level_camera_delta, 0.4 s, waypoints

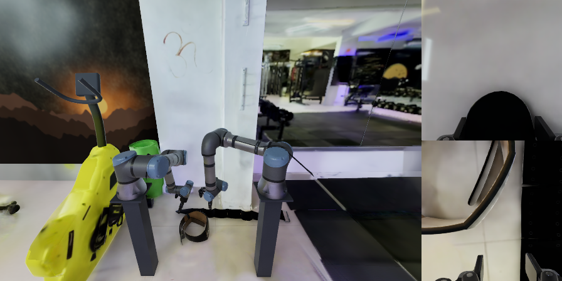R -25 1032 1130, 0 100 0, 8 0 100, 49. L -340 1191 1257, -38 90 -23, 0 25 97, 74. Camera 1212, -1 34 94, 100 2 0

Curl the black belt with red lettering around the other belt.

R498500506497501499499 L476485498522500498459
